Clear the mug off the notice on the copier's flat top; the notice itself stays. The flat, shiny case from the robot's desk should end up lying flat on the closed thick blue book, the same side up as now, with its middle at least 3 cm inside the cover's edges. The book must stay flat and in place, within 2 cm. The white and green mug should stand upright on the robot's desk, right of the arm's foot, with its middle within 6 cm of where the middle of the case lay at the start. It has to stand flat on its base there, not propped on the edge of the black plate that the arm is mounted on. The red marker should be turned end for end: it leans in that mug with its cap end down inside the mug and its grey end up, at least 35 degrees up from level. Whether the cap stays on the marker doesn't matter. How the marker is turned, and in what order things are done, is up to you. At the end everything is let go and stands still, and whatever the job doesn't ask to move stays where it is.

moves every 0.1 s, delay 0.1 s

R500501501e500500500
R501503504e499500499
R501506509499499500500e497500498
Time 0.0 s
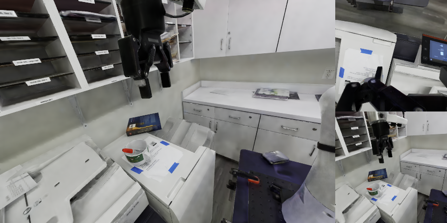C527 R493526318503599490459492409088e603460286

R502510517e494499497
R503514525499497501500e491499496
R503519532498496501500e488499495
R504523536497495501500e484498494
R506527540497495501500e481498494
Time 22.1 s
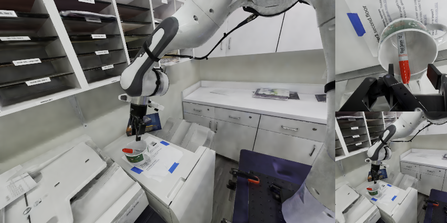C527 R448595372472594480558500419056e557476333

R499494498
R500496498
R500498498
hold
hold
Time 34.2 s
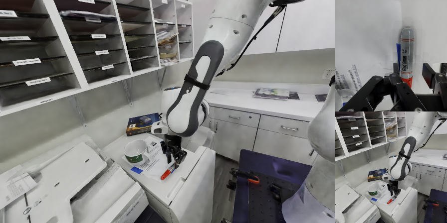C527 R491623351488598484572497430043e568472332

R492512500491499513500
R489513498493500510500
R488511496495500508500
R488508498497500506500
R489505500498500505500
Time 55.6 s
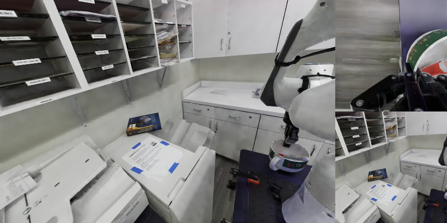C527 R622618360502600499443500418006e584460306

R498510516
R497511516
R497510516
R497507517
R498504517501500503494
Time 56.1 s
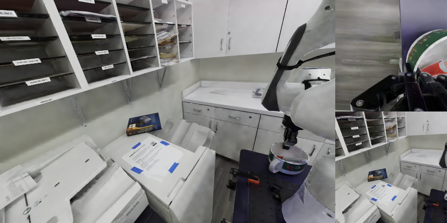C527 R622621360502600499443500418006e589460310

R498502517501500502536
R498500517502500502536
R498500516501500502534
R497501514501500502526
R497502511501500502517
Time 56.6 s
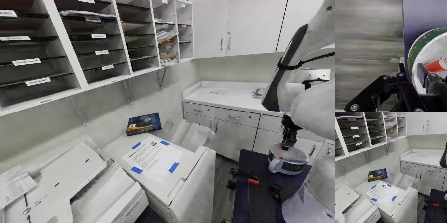C527 R622622362502600500443501418030e591461311

R497503507500500502508
R498503503
R498502501
hold
hold
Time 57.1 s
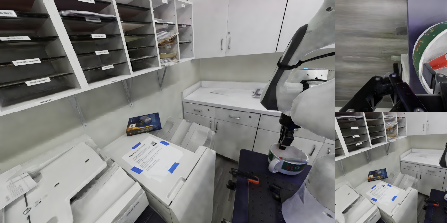C527 R621622365499600500443500418043e593461312

R501499498
R501499498
R501499498
R501499498
R501499498
R501499498
R501499498
R501499498
R501499498
R501499498
R501499498
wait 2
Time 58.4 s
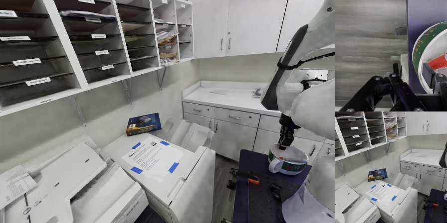C527 R621622365500600500443500418043e593461312

hold
hold
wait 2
R499489501
R499478501
R499458502
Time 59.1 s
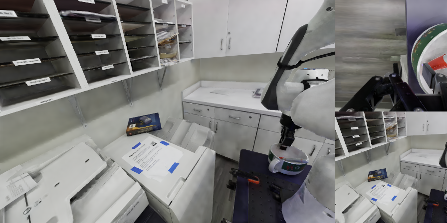C527 R621622364500600500442499418043e590461310

R499440504
R496428508502498499540
R492423510503498499540
R489435510503498499540
R487448509503498500534
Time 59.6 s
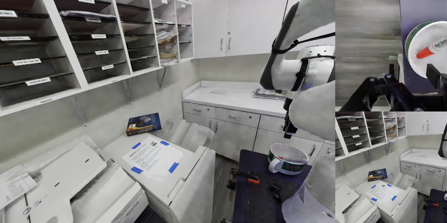C527 R621603365500600497442498419058e569461294

R489469507503498501525
R491484507503499502517
R492494507503500503508
R492499506502500504500
R492500506502500505500
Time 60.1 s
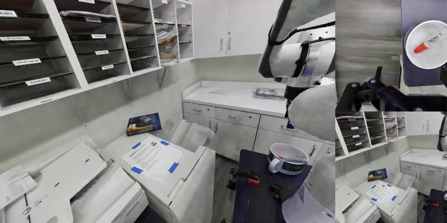C527 R620592365504600498443501418088e557466283

R492500506502500505500
R493500506502500504500e502499502
R495500505501499503500e501499503
R497500504
R499500503
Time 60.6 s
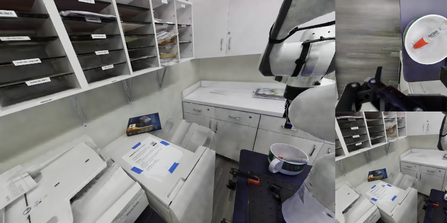C527 R618592366500600500442500418088e558465283

R500500503
hold
hold
hold
R502501499
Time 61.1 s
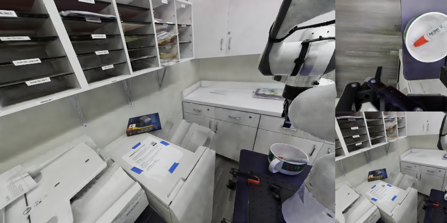C527 R618592367499600500443500418088e558465283

R502500499
R502500499
hold
hold
hold
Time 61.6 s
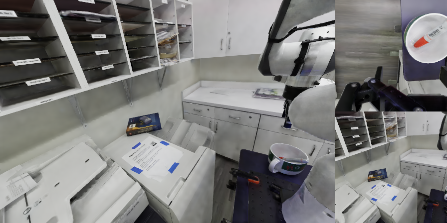C527 R618592367499600500443499418088e558465284

hold
hold
hold
hold
hold
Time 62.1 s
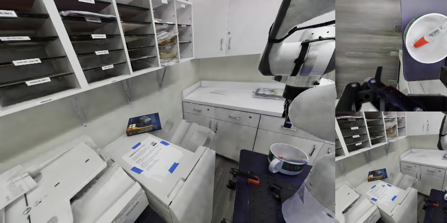C527 R618592367499600500443499418088e558465284

hold
hold
hold
hold
hold
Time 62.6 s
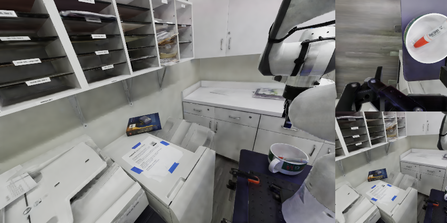C527 R618592367499600500443499418088e558465284

done
